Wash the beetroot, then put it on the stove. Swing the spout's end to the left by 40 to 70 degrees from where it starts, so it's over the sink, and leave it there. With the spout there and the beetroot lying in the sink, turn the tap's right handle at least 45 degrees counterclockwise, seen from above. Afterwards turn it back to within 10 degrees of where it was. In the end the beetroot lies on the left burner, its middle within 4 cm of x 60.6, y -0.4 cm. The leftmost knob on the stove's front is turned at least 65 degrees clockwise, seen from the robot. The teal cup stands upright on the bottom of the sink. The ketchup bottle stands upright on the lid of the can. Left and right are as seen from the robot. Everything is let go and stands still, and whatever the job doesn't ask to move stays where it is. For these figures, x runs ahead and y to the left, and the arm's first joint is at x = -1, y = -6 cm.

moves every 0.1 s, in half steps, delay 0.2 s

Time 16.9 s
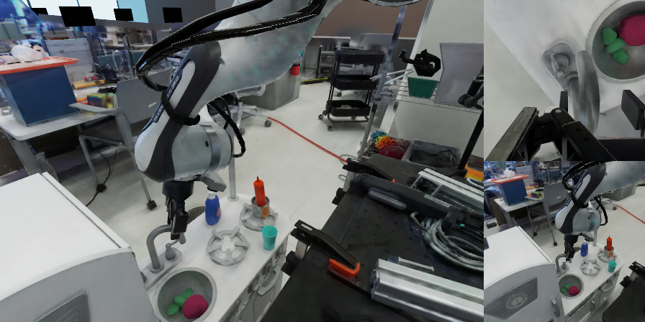C531 R454624366480597487538495408057e540484327

hold
R503502503
R503500503
hold
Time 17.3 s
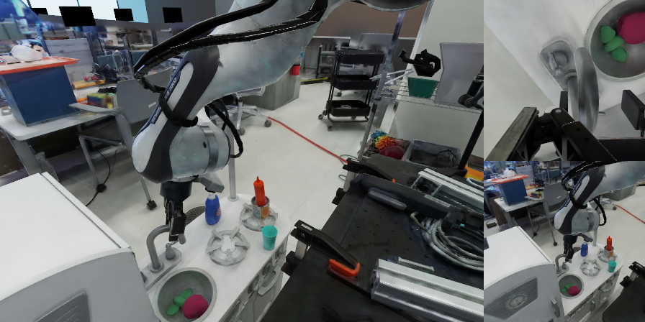C531 R453625365481597487538495408057e540485326

hold
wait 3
R504498486499506498500
R509498475499512498500
R512498464497518497500
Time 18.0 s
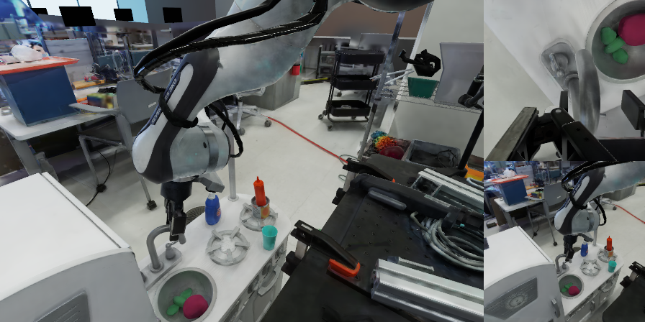C531 R454625365481597487538495408057e540485326

R516496457497522497500
R516492457497526497500
R516486457497528497500
R511482457497530497500
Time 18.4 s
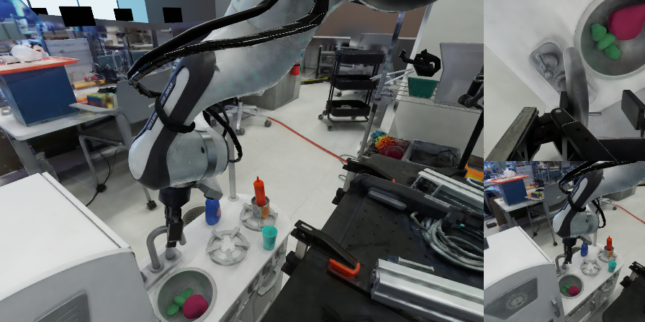C531 R454627360482597486529491405057e539485324

R509480457499530498500
R506480462499526498500
R505480466499524498500
R503482472499522498500
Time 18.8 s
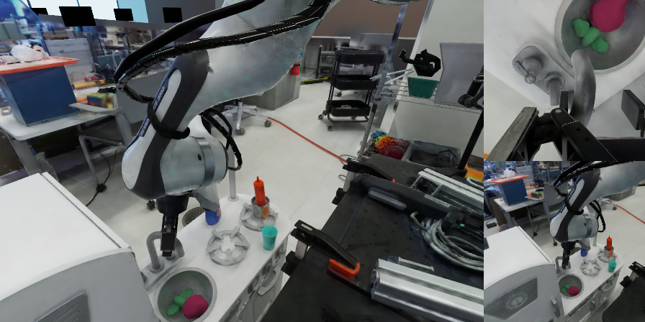C531 R453626353482597486514488402057e537483320

R502482478501520498500
R507476488501514498500
R512470495502510501500
R519452505502506501500
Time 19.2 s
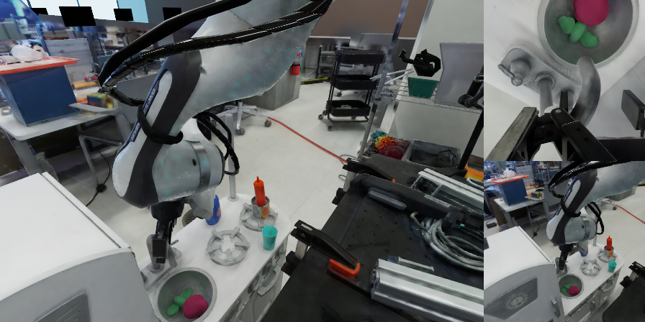C531 R452626349482597486505487401057e536482317

R526436511
R530426510
R531422506
R531434500
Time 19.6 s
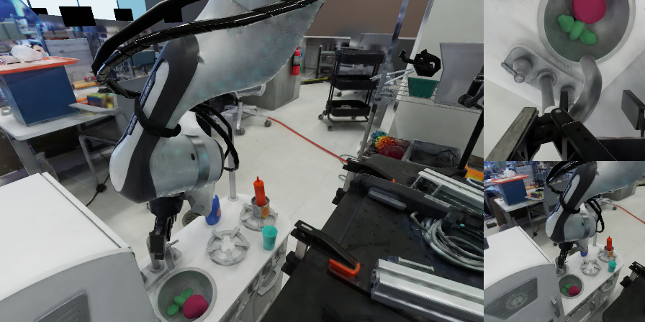C531 R452621351482597487503487401057e536478317

R530448498
R528464495
R524478494
R522484494
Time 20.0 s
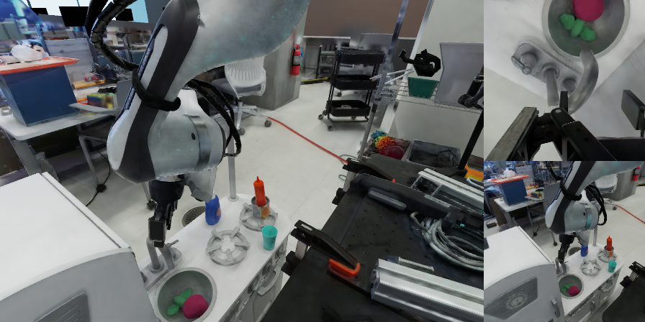C531 R453614352481597487502487401057e537472317

R520488495
R518488494
R516486496
R513486497
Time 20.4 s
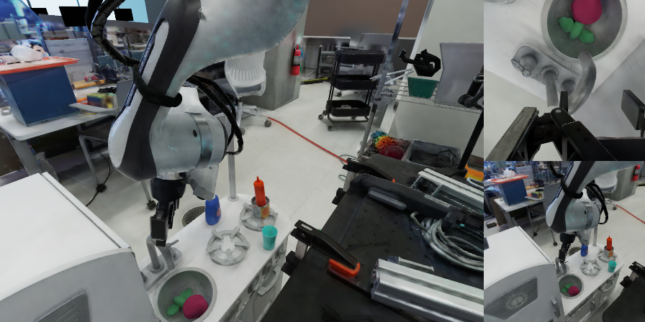C531 R454614352482598487502487401057e537469317

R509490496
R505494495
R502500494
R499502498
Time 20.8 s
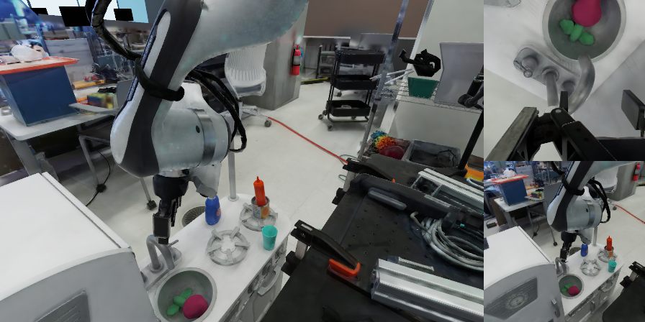C531 R456612352482598488502488401057e538467317

R498504499
R497504503
R497502503
R497502503
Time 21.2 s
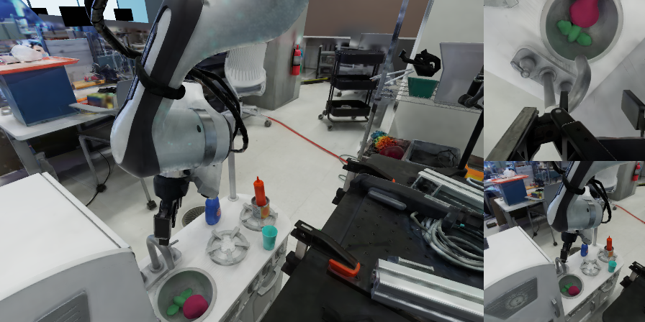C531 R456612351482597487503488401057e538466317

R496502501
R496502501
R496502501
R496502501
R496502501
R502508507506490502520
R509512513512482503520
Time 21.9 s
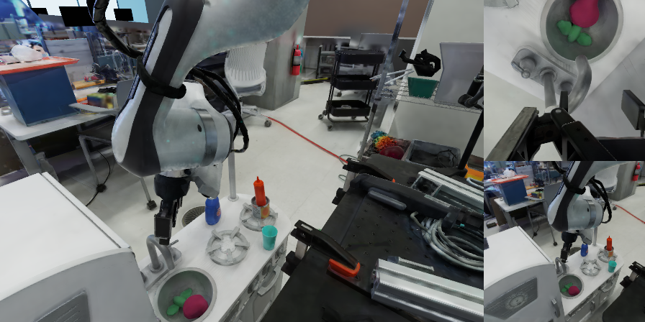C531 R456612351482597487502487401057e538466317

R522524520522466504517
R535534526530454504508
R546544531538442504500
R553548533542432505500
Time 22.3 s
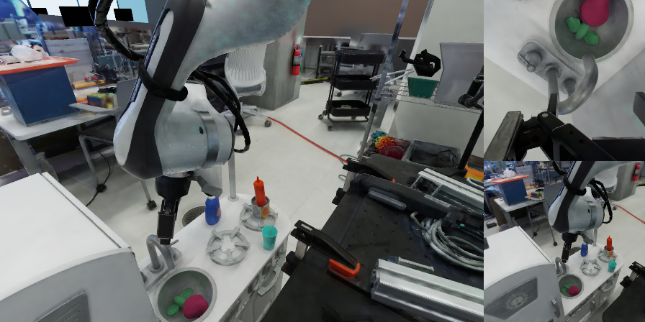C531 R457613354480598493516496401077e538467317

R551548532540432504500
R548546531538436504500
R535552530532446502500
R522558525526456503500
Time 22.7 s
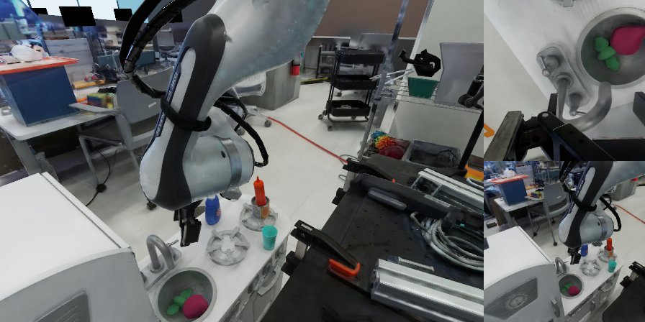C531 R464619359476597507546517413076e538470319

R505578522518468501500
R489596520514476502500
R472610521508484502500
R461622523505490503500
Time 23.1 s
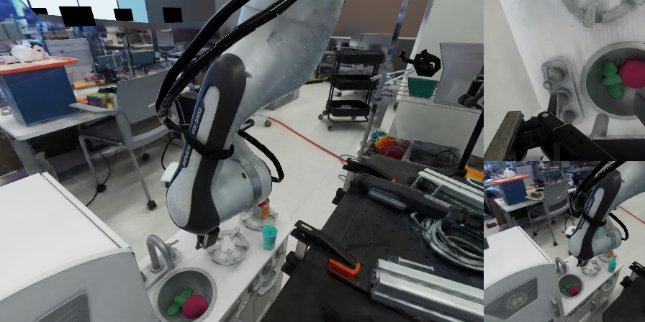C531 R467627362474596512561526425076e539478322

R460616525505494503500
R465608524504494501500
R468590520
R471576517
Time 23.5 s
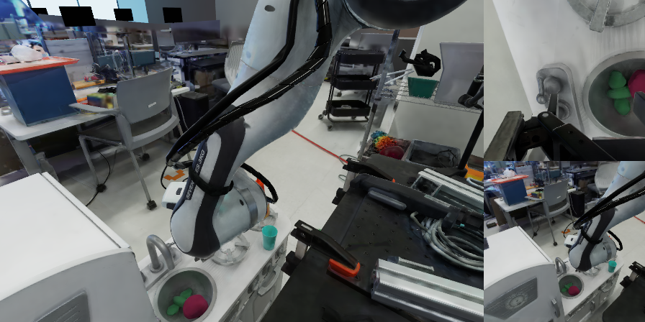C531 R464641364472595513562528427076e539493322

R474558512
R478548506
R482534504
R487526501
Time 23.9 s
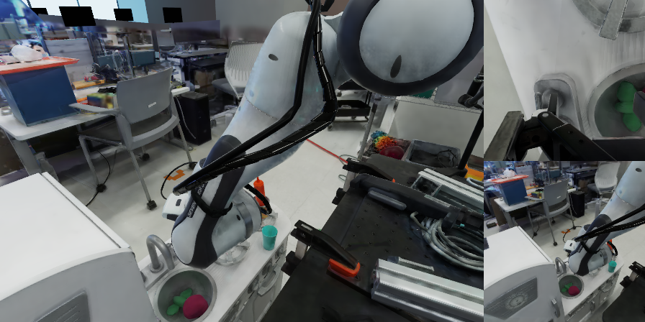C531 R461649366471595513563529428076e541504322

R492520498
R495516497
R497514495
R499514496
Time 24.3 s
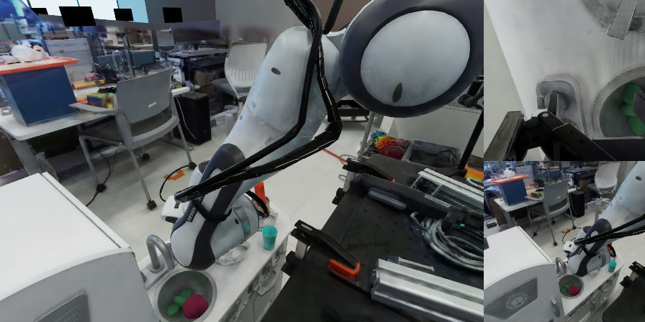C531 R460650367471595513563529428076e542507321

R501512496
R501510496
R501506498
hold
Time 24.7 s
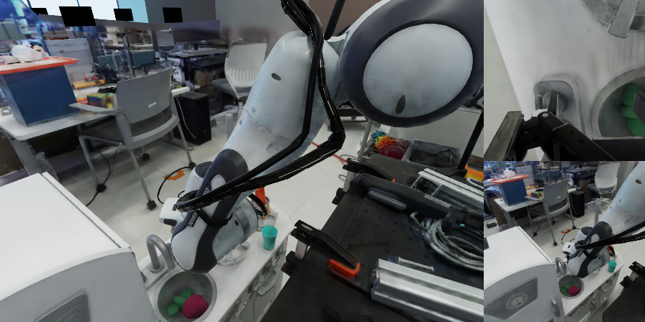C531 R460652366472595513564529429076e542509320

hold
hold
hold
hold
